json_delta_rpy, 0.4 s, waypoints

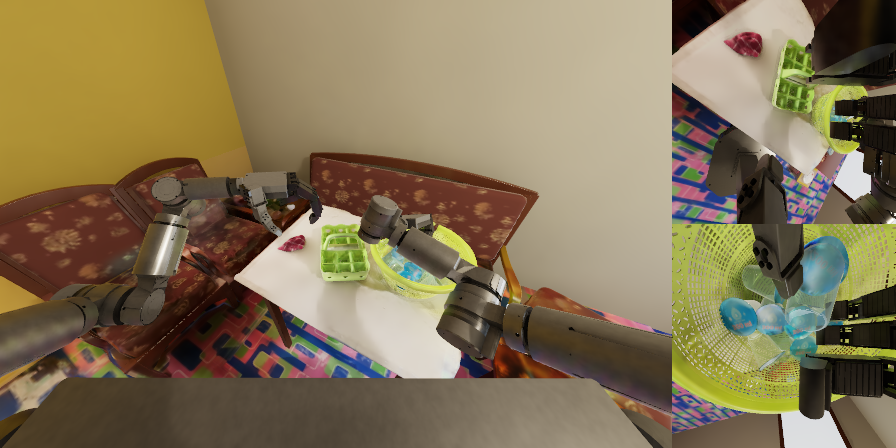R 550 -282 163, -25 -13 -96, -25 97 -6, 33, tips -59 -71 133, -72 -121 139, -40 -121 127, -6 -90 64. L 459 114 341, -29 -14 -95, 62 -78 -7, 81, tips -59 68 139, -74 156 130, -55 187 129, -11 105 32. Base. Camera 55 -2 664, 78 0 -63, 0 -100 1

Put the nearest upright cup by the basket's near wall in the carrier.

{"right": {"position": {"x": 0.8, "y": 16.7, "z": 72.8}, "rotation": {"roll": -14.4, "pitch": 0.0, "yaw": 7.1}, "grip": 0.21, "thumb": {"thumb_x": 0.0, "thumb_y": 0.1, "thumb_z": 0.1}, "index": {"index_x": -0.3, "index_y": -0.6, "index_z": 0.3}, "middle": {"middle_x": -0.4, "middle_y": -0.8, "middle_z": 0.6}}, "left": {"position": {"x": -39.3, "y": -32.0, "z": 32.5}, "rotation": {"roll": -5.1, "pitch": 3.5, "yaw": -3.0}, "grip": 0.64, "thumb": {"thumb_x": -0.1, "thumb_y": 0.6, "thumb_z": -0.3}, "middle": {"middle_x": 0.4, "middle_y": -0.8, "middle_z": 0.1}, "ring": {"ring_x": 0.0, "ring_y": 0.0, "ring_z": -0.1}}, "base": {"forward": -0.1, "left": 0.2, "turn_left": 0.0}}
